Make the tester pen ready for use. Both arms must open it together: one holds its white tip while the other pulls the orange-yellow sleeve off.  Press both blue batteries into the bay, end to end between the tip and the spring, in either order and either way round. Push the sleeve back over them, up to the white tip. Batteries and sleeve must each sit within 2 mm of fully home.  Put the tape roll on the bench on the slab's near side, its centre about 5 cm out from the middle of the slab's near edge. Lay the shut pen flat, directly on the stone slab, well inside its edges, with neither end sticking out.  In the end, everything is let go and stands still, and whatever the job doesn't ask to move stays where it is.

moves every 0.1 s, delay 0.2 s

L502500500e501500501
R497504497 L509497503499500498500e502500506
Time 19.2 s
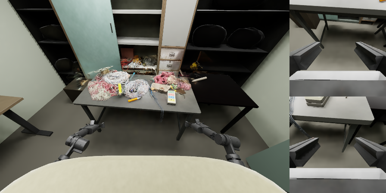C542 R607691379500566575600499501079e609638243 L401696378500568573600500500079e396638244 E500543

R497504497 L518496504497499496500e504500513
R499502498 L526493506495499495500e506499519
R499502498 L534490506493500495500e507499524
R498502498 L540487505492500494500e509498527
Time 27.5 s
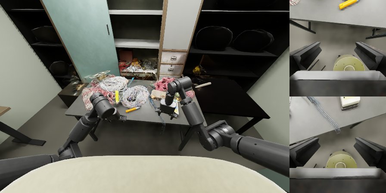C543 R541659362508598520593501462079e571607295 L451657351501596529600500499079e415622289 E500543

B519499500
B519499500
B519498500
B519498500
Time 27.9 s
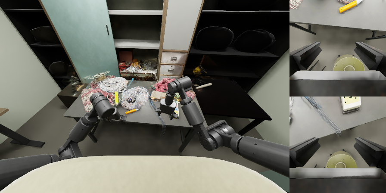C543 R536659364508598520592501462079e566607297 L446657354501596529600500499079e410621291 E500543

B520498500
B520498500
B520498500
B519498500
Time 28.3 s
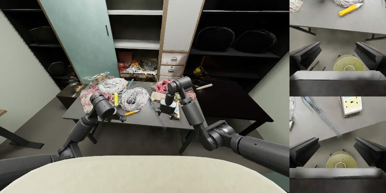C543 R539660365508598520593501462079e570608297 L449659353500596529600500500079e414623290 E500543

B519498500
B519499500
B519499500
B519499500
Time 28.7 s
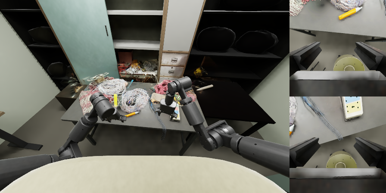C543 R538659364508598520593501462079e568607297 L448657353501596529600500499079e413621291 E500543

B519498500
B519498500
B519498500
B520498500
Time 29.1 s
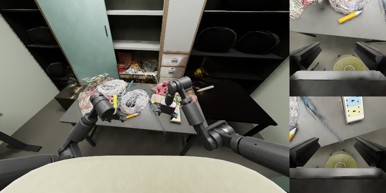C543 R537661362508598520592501461079e567609294 L448659351501596529600500499079e412623289 E500543

B520498500
B520498500
B519499500
B519499500
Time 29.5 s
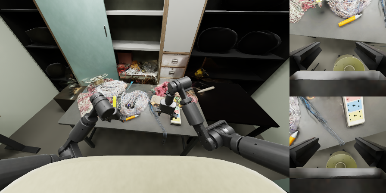C543 R540661364508598520593501462079e570609297 L450659353500596529600500500079e414624290 E500543

B519499500
B519498500
B519498500
B519498500
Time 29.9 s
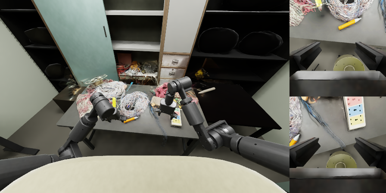C543 R540659364508598520593501462079e571607297 L451657353501596529600500499079e415622290 E500543

B519498500
B519498500
B519498500
B519499500
